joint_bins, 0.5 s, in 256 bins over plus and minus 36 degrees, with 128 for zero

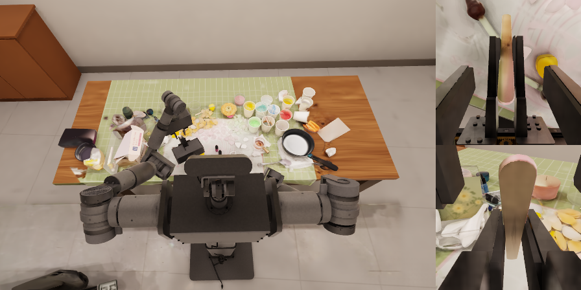R joints 130 -113 -149 -69 -26 52 51, 477 208 148, 85 43 -31, 45 -89 0, 8. L joints -128 -105 123 -97 -17 136 -75, 473 204 186, -5 -2 -100, 46 -89 0, 40. Camera -170 -6 1255, 48 1 -88, -2 -100 -2

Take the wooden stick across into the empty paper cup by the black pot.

122 129 130 117 127 133 121 20 119 137 137 126 104 129 110 255
